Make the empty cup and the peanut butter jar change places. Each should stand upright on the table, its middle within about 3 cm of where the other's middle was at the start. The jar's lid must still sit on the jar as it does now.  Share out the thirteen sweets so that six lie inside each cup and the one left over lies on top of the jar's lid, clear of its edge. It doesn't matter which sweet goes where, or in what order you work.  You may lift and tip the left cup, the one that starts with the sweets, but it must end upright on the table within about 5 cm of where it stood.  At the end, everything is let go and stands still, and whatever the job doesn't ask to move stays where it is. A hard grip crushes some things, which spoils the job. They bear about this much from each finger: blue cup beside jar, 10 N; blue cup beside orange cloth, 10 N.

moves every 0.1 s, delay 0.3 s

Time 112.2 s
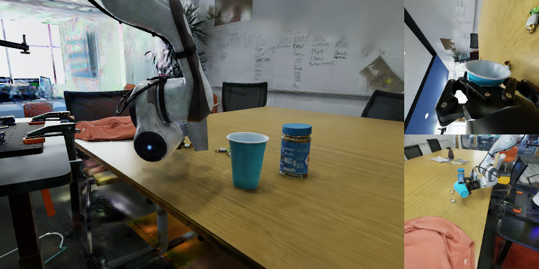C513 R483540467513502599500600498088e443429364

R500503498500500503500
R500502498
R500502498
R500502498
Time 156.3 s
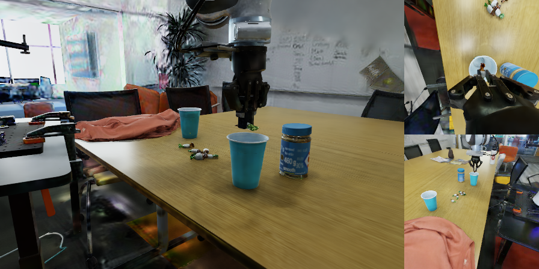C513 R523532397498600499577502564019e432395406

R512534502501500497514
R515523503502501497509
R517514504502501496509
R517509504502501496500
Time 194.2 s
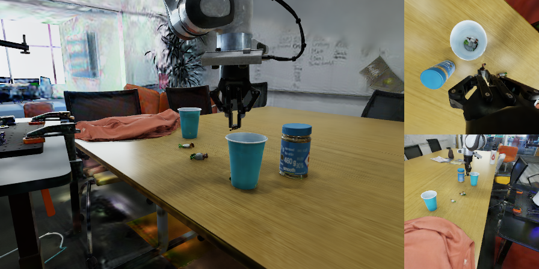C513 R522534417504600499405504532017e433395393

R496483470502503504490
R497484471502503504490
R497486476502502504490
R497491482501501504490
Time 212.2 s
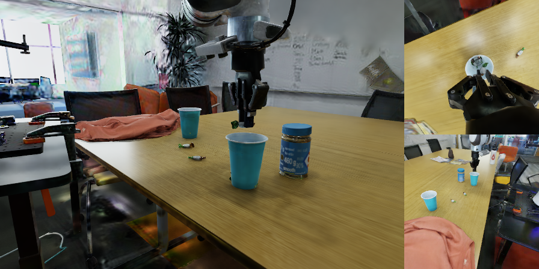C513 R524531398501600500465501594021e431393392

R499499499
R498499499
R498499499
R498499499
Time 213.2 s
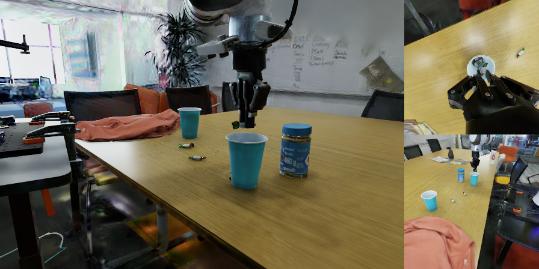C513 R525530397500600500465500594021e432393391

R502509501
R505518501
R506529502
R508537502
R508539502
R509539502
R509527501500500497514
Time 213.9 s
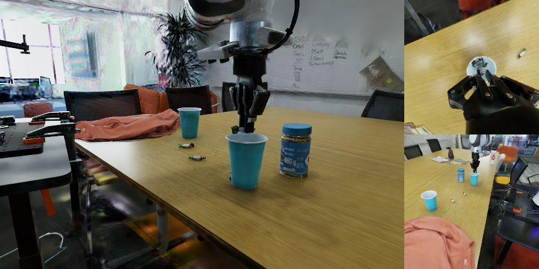C513 R524536397498600500465499594021e434396391

R509516501499500497509
R509506501499500497509
R508500501499500497500
R507499501
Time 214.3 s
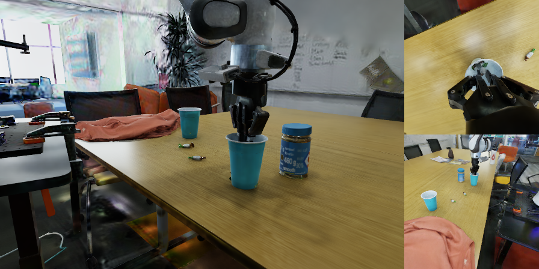C513 R524545397497600500466499594028e438402391

R505500501
R504501501
R502501501
hold
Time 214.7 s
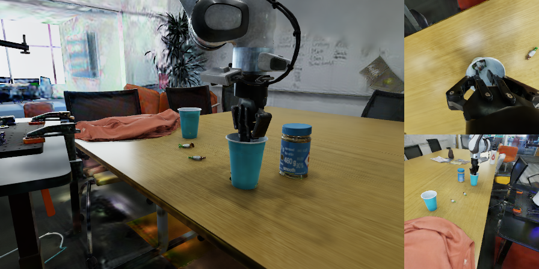C513 R526545397499600501466499594029e438403391

hold
hold
R499500499
R499500499
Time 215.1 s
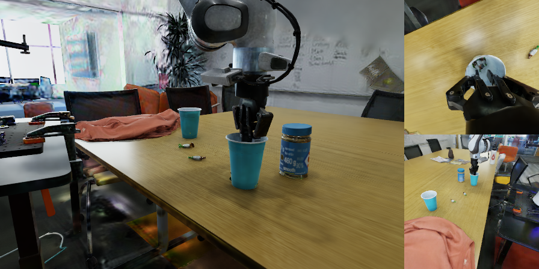C513 R527545397500600500465500594029e438403392

R499487499
R499474499
R494460507500503500500
R488447515500506501500
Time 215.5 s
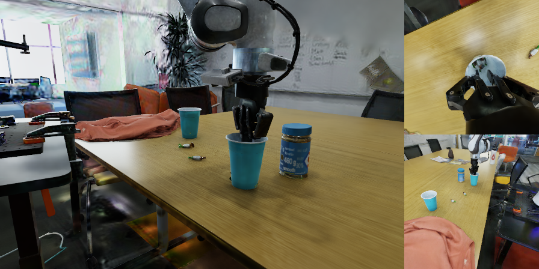C513 R527545397500600500465500594029e438403392

R475456527500507502507
R465468536500508503507
R459482541500508503505
R458492541500509503500
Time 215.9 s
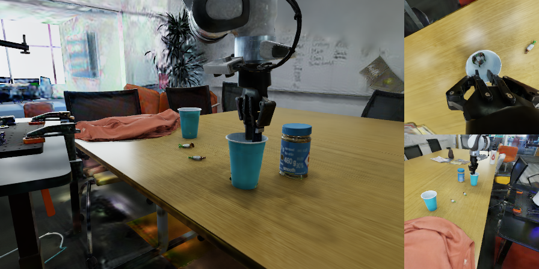C513 R529538399503600500469501595030e436399393

R460496539500509502500
R464497537500509501500
R465498537500509501500
R466498537501509501500
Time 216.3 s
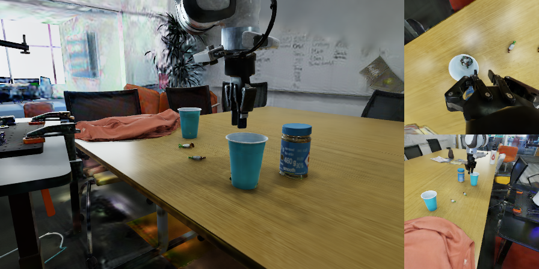C513 R520534414501600499478501597037e431393399

R467498537501509501500
R468499536501509500500
R471499533501509500500
R474499528501508500500
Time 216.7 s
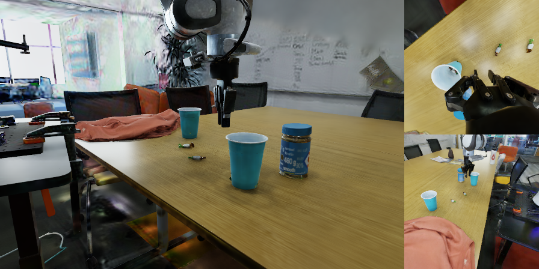C513 R511536427500600499486501599037e429392405

R477498522501507501500
R482496515501505501500
R485497511501504501500
R487498509501504501500
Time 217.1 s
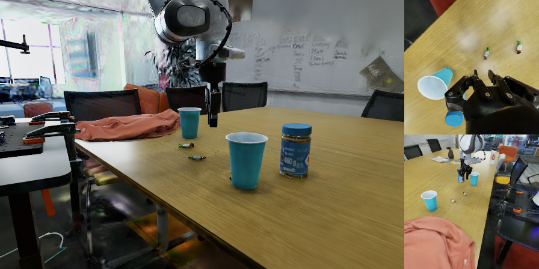C513 R505538437501600499493501600037e427391410

R488499508501504501500
R488500507501503500500
R489500507501503500500
R489501507501503501500
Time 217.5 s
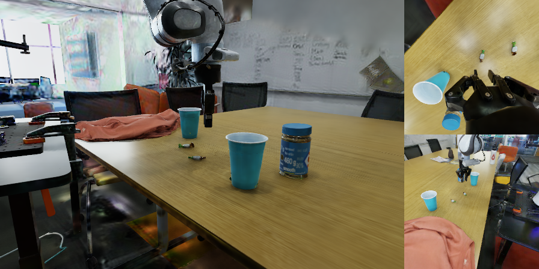C513 R503539440500600499496501600037e426391412

R490502507501503501500
R492501506
R493501504
R494500502
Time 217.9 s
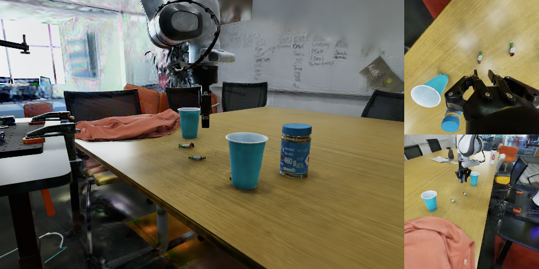C513 R501540443501600499498501600037e426391413

R495500501
R495500500
R495500501
R496499501
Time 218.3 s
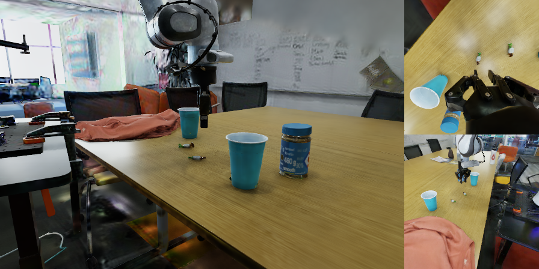C513 R500540443501600499499501600037e426391414

R497499500
R498498500
R499498499
R500498499
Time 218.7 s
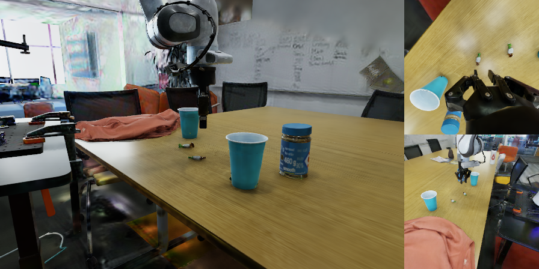C513 R499541444500600500500500600037e426391414

R500498499
R500498500
R500498500
R500498500
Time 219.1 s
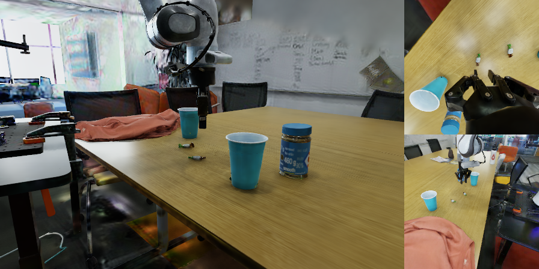C513 R499541443500600500500500600037e426391414

R499498500
hold
hold
hold
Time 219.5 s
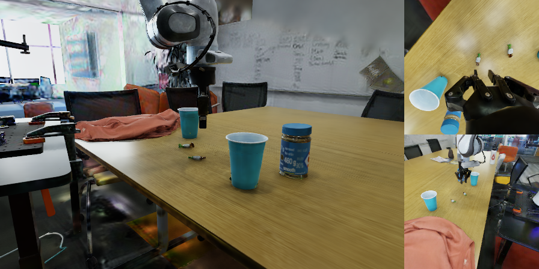C513 R499540444500600500500500600037e426391414

hold
hold
hold
hold
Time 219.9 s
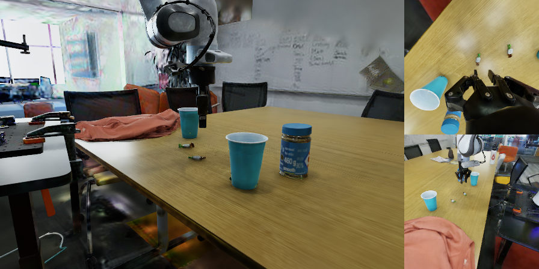C513 R499540443500600500500500600037e425391414

R496510500500504500500
R491520499500507500500
R488533498500512500500
R487545498500515500500
R492541499499513499500
R497546500499510499500
R502549501499508499500
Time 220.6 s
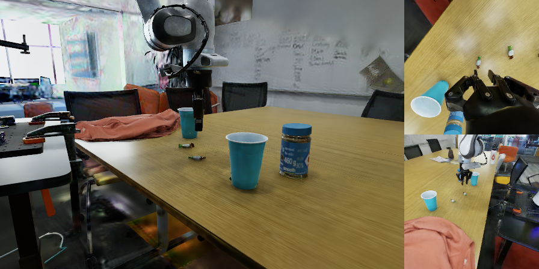C513 R495545443499600500507500600037e426392415

R505544502500506499500
R508540503500504499500
R510533504
R511528505
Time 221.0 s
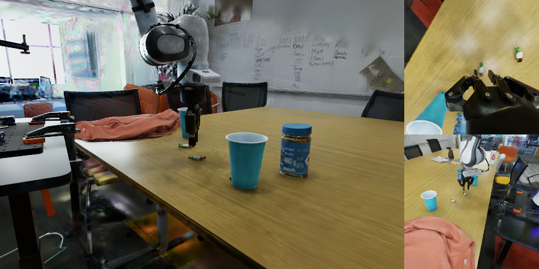C513 R492554442499600500514500599037e429397418

R511521505
R510516505
R509512505
R509511504
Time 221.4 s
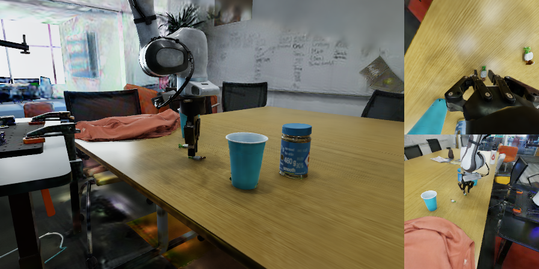C513 R492562441499600500515500599037e433403419

R507510504
R504508503
R502505502500500500464
R500501501500500500464
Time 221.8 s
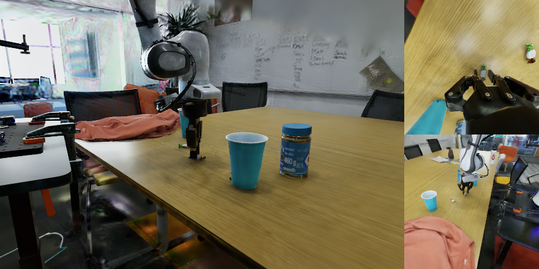C513 R494564442500600500517500599037e434405420

R500499501500500500467
R499497500500500500477
R499497500500499500483
R498497500500499500483
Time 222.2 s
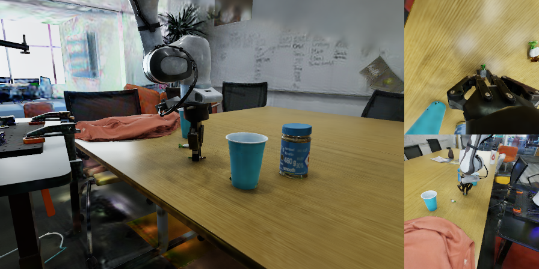C513 R495566443500600500517500598017e435407420

R498497500500499500483
R498497500
R498497499
R498497499
R498497498
R499483497
R500470496500499500490
R507453483500496501490
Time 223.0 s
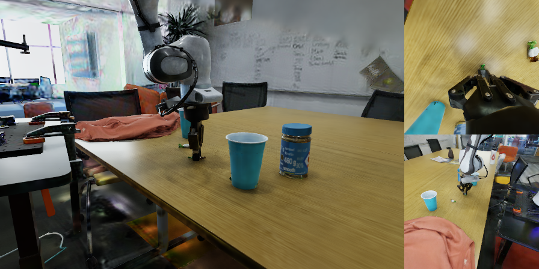C513 R495566443500600500517500599017e434407420

R513442468499494502490
R519439452499492503490
R523440442499491503490
R524446438499491503490
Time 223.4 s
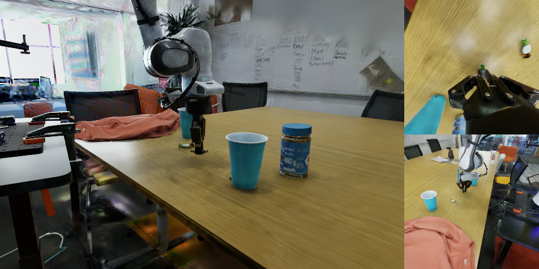C513 R498557442502600501515499599017e432401417

R524452439499490503490
R520462449500491503490
R519469457500491503490
R519475464501492503490
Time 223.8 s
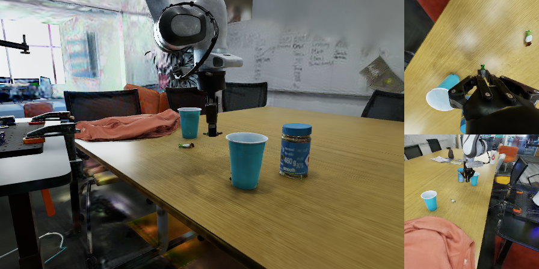C513 R507542427502600500508500600017e429393408

R515483476501494503490
R516486476501494503490
R517489476500494503490
R517490475500494503490
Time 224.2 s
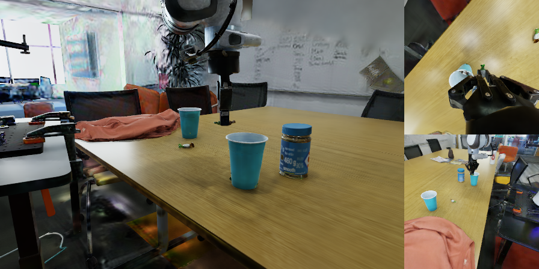C513 R514531411502600499501501600017e427388400

R517491476501495503490
R514494480501495503490
R512500485501496503490
R510506490501496503490
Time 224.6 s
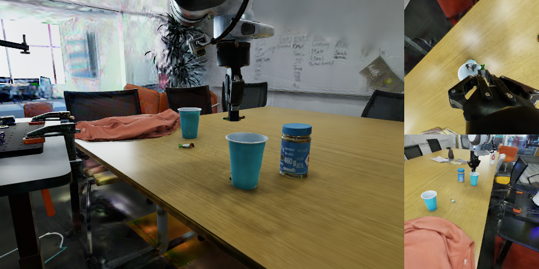C513 R519527403502600499497501600017e427388397

R509510493501497502490
R508513494501497502490
R509513494501497502490
R510513494501497502490
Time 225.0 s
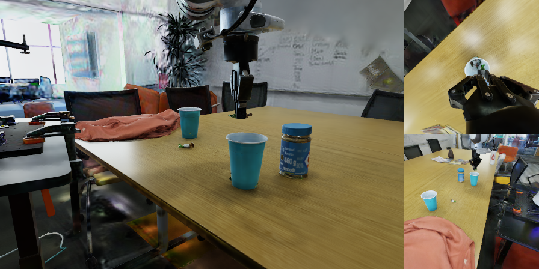C513 R521526399502600499494501600017e428388395

R511512494501497502490
R510511495501497502490
R508509497501498502490
R506508499
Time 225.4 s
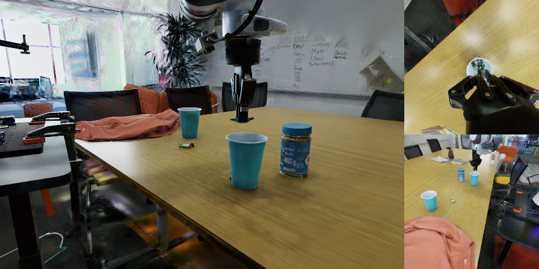C513 R522528397502600499493501600017e429390394

R505506500
R505506500
R505505500
R504505499
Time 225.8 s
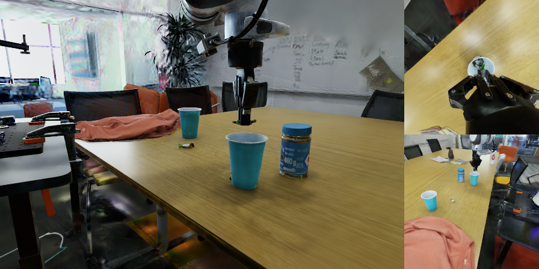C513 R523529396501600499493501600017e430391394

R503504499
R502503500
hold
hold
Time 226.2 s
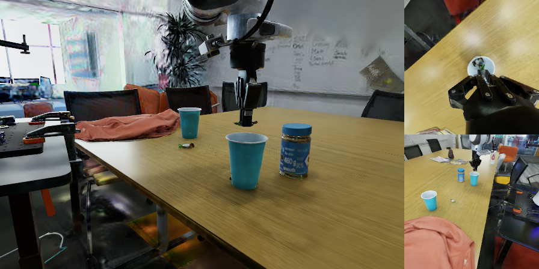C513 R524530396500600499491501600017e431392393

R499499501
R498498500
R498498500
R498498500
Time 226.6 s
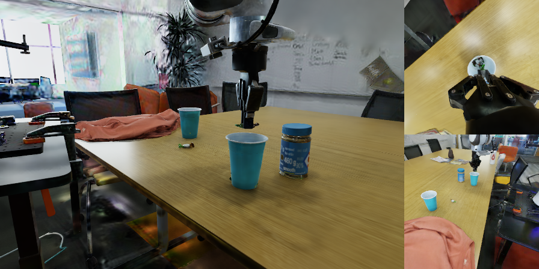C513 R524530396500600500491500600017e432393393

R498498500
R498498500
R498498500
R498498500
R498498500
R498498500
R498498500
R498499500
R498499500
R498499500
R498499500
R498509500
R498518500
R499529500
R503539501
R507544501
R509545501
R512534501500500497514
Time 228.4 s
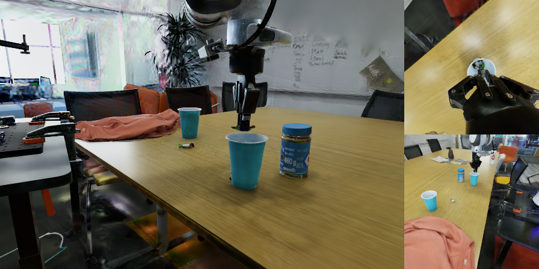C513 R522534396498600500491500600017e432394393

R514523501500500497509
R516514501500500497509
R517509501500500497500
R516508501500500497500
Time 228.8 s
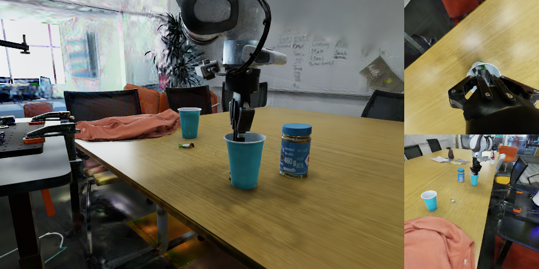C513 R520543396497600500491500600025e435398393

R514509501500500497500
R512509500
R508508500
R505505500
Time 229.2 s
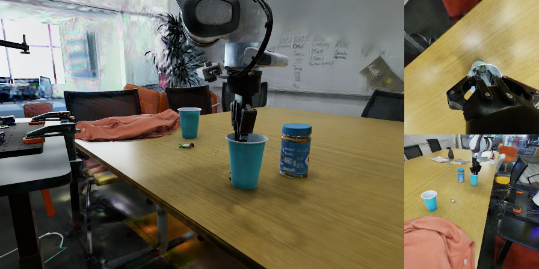C513 R522543396498600500491500600026e436400393

R502502500
hold
R499497500
R499497500
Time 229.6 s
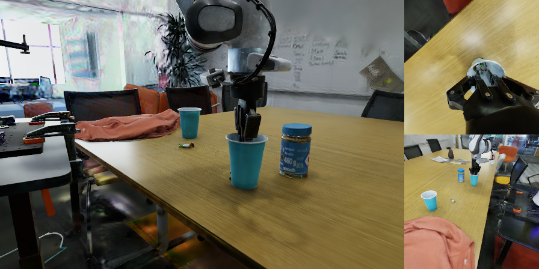C513 R524546396500600500491500600026e438402393

R498498500
R498485500
R498473500
R502454503
R504440505
R512445511500500501540
R520455517500500501540
